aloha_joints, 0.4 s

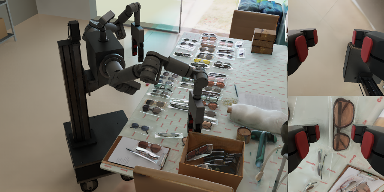R joints 53 44 83 69 -33 65 -7, 434 -635 31, 1 0 -100, -26 -97 0, 100. L joints -149 -62 126 -111 -73 133 -66, 460 435 44, 0 0 -100, 2 -100 0, 106. Torso joints 395. Base. Head -40 40. Camera -349 -1894 1324, 29 77 -56, 94 -35 0
[-2.608, -1.075, 2.193, -1.938, -1.268, 2.326, -1.159, 1.00, 0.927, 0.774, 1.454, 1.203, -0.573, 1.134, -0.128, 0.94, 0.395, 0.000, 0.000, 0.000, -0.699, 0.698]

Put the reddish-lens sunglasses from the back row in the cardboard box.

[-2.608, -1.075, 2.193, -1.938, -1.268, 2.326, -1.159, 1.00, 0.909, 0.770, 1.453, 1.225, -0.574, 1.099, -0.120, 0.86, 0.395, 0.000, 0.000, 0.000, -0.696, 0.697]
